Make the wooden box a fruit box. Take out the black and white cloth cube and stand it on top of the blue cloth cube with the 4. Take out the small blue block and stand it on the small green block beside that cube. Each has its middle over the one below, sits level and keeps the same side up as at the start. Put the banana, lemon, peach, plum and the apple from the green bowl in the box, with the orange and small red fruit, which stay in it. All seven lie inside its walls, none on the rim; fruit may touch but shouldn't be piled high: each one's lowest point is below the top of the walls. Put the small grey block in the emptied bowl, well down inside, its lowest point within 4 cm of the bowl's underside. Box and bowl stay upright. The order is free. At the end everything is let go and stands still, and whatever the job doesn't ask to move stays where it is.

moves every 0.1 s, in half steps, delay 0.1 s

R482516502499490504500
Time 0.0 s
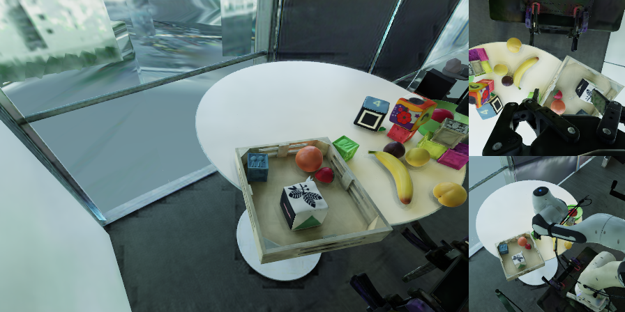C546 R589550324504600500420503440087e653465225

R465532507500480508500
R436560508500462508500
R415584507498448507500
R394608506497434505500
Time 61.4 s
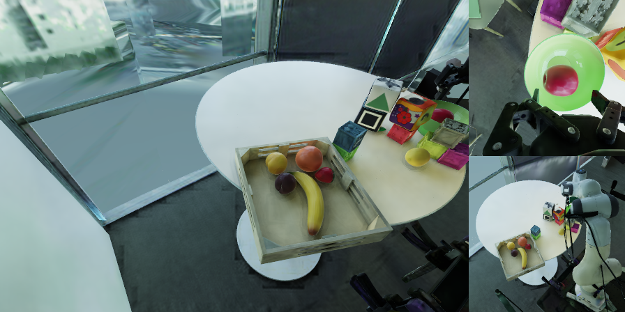C546 R671601407500600500404500528087e644482302

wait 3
R500522502500508500500
R501546506500514500500
R502570508500520500500
R501588506500526498500
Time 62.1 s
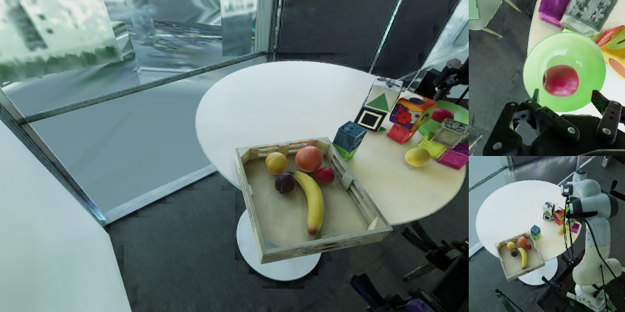C546 R671603407499600500405500531087e644483304

R501582504500524498500
R499570502500522498500
R499550502501516498500
R499536502501514498500
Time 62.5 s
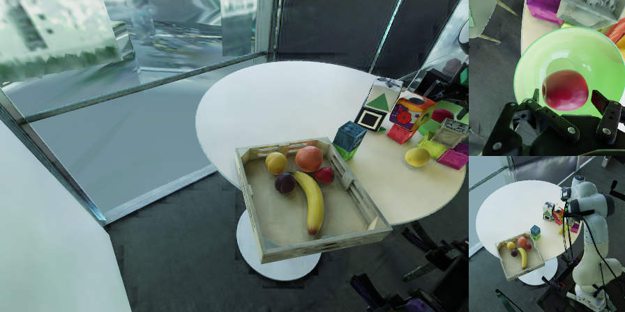C546 R671616407500600499408500539087e644488308

R500524498501512498500
R499520494502510500500
R499512494502508500500
R498508492500506500500
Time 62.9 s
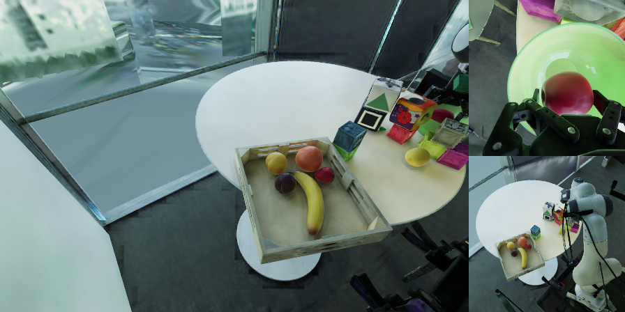C546 R671620407500600500409500542087e643490310

R498504492
R498502492
R498502492
R498502492
R498502492500504500460
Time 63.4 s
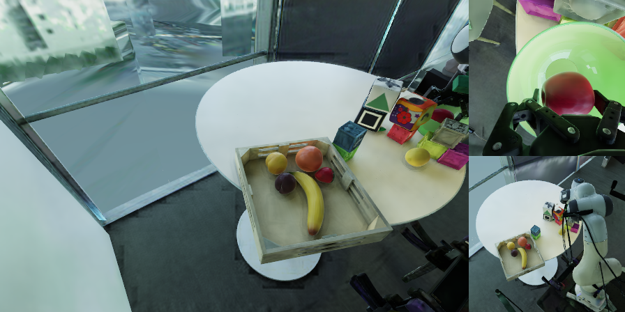C546 R671620407500600500410500543087e643490310

R498500492500502500460
R499500494502502500460
R494502491500500500460
R495502489500500500460
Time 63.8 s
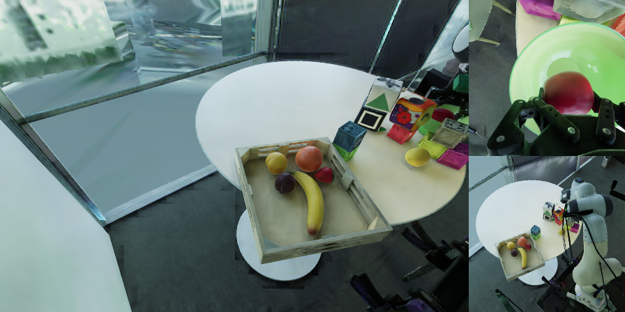C546 R671619407500600500410500544072e643490310

R495502489500500500460
R495502489500500500460
R493502489
R493502489
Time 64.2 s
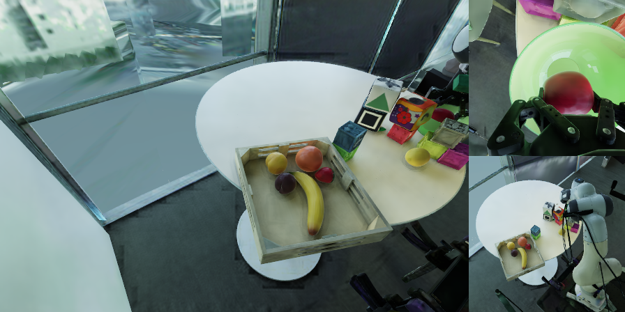C546 R671619407500600500410500544072e643490310

R495502489
R495502489
R496502491
R496502493
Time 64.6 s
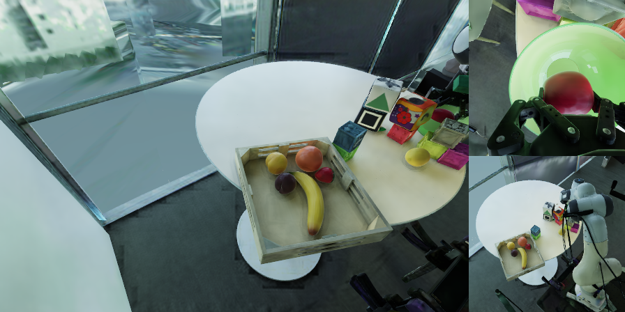C546 R671619407501600501410500544072e643489309

R499502496
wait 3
R499478494
R497454488
R497402486
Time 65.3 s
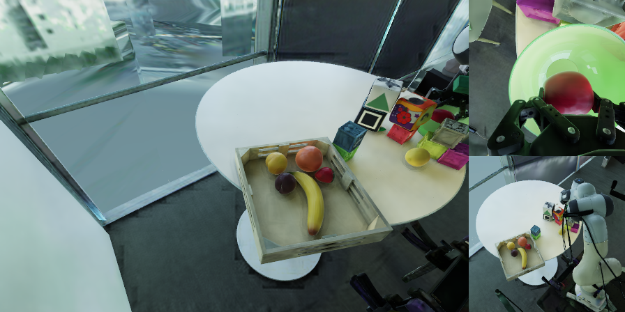C546 R671619406500600501410500545072e643488308

R499354490
R496310491500498498490
R492290485500496498490
R471294474501490496490
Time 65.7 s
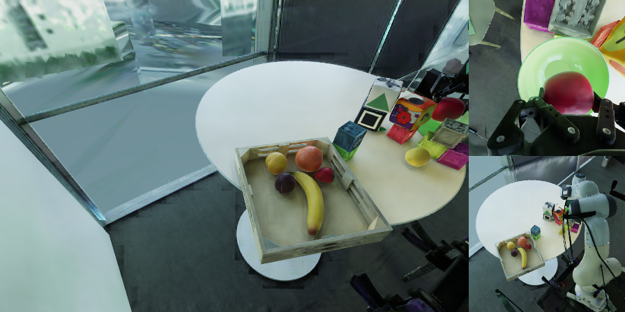C546 R669604404499600499411499545072e642482302

R454308464501484496490
R425358447501476496490
R402402432501470496490
R381454423500464494490
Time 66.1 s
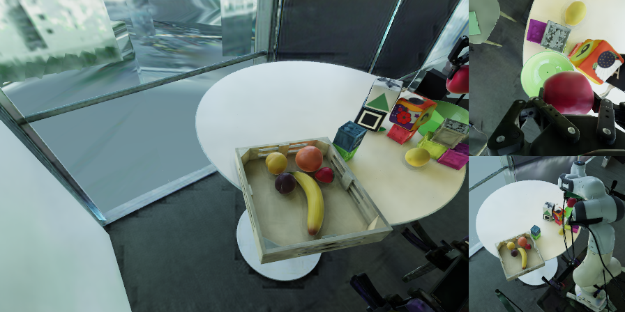C546 R659579400498600500407498538072e640472288

R368488420500460494490
R363506417503458495490
R364512419505458497490
R368510418507458496490
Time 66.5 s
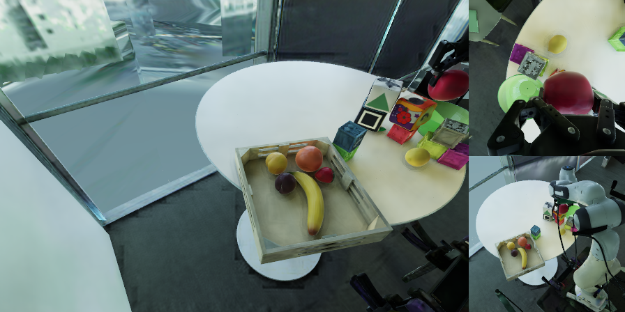C546 R637579387498600496402499520072e637467278

R370506418509456496490
R368504420510456498490
R366502421512454497490
R367502422512454497490
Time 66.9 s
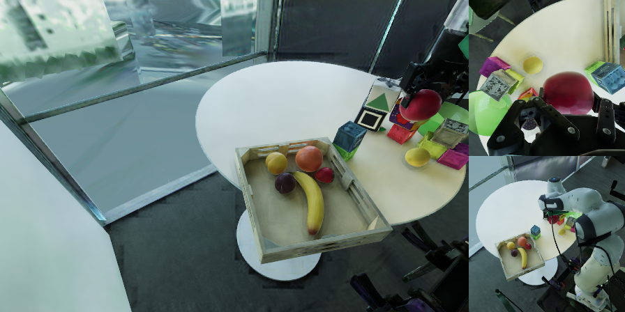C546 R613584372499600495400499501072e634464269

R367504424512454499490
R366504427510456499490
R364506429510456499490
R361506432510456499490
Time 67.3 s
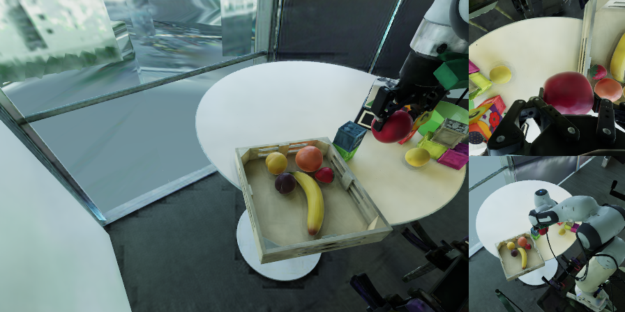C546 R591588356500600496402499479072e632463264

R355506434509456502490
R353506434509458502490
R350508437509460502490
R346514438507460502490
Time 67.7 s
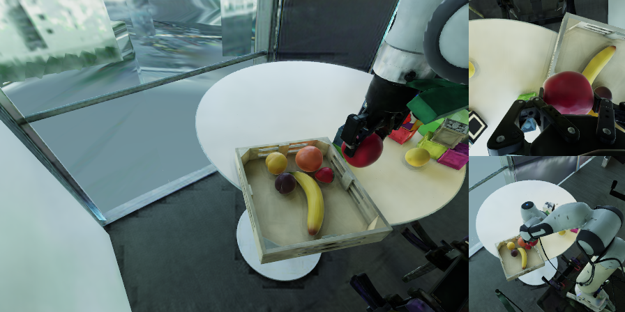C546 R570592341501600497409500458072e628463261

R341520441507460502490
R343538449507462502490
R341552458507464502490
R367570478505470503490
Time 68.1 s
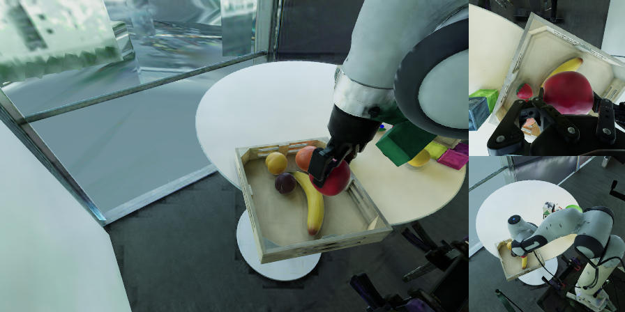C546 R549597326501600498419500441072e622464263

R389584495505478503490
R423582515503486503490
R445574528505492503490
R459554533505496505490
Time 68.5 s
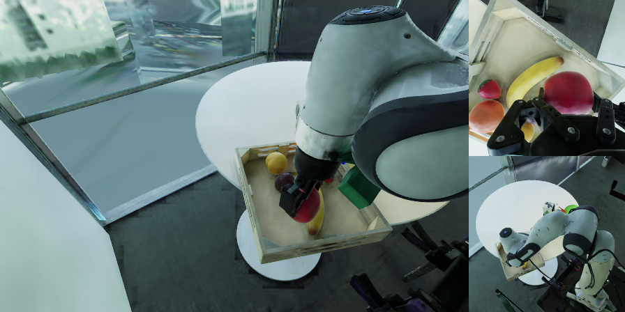C546 R537610319502600498427500432072e613469270

R466538536505498505490
R473522534505498505490
R479512532507500504490
R477500533507500504490
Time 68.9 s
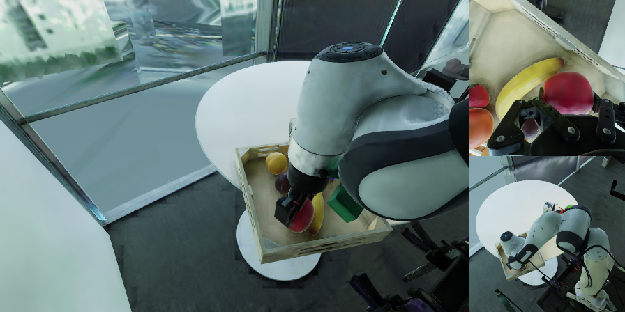C546 R536618319502600497427499432072e609472275

R477494533507498504490
R477492533507498504490
R477490533507498502490
R477490533507498502490
R477490531507498502490
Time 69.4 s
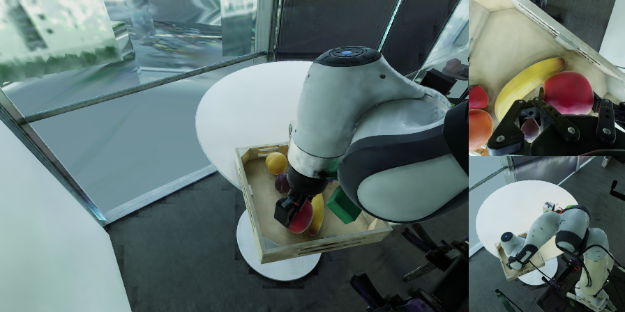C546 R536618319502600497427499432072e608473276

R478492528505498503514
R484496518503500503514
R490500511502500501514
R497502503500500500509
